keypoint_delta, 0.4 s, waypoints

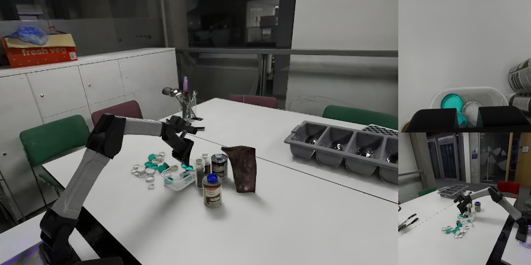R -93 585 934, 45 80 39, 72 -7 -69, 2. Camera 640, -2 41 91, 100 6 0

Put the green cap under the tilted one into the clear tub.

R510506502506495503500496510
